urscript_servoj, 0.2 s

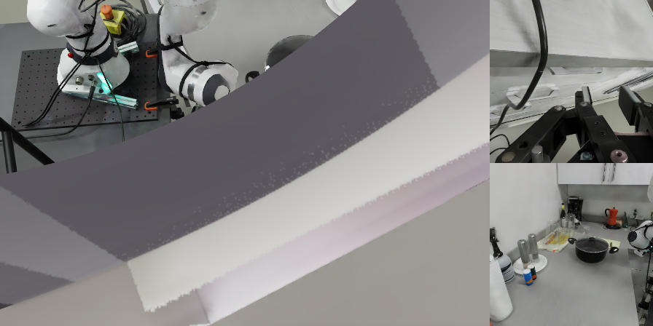R joints -10 36 -22 -139 -81 131 -56, 226 -370 51, -45 -74 -50, -77 4 64, 34. Camera 366 -777 1100, 4 38 -92, 100 -9 0
servoj([-0.1811, 0.6293, -0.3769, -2.4275, -1.4129, 2.2884, -0.9784])
rq_move(157)

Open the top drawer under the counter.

servoj([-0.2023, 0.7926, -0.3777, -2.3251, -1.4971, 2.3071, -1.0330])
rq_move(155)
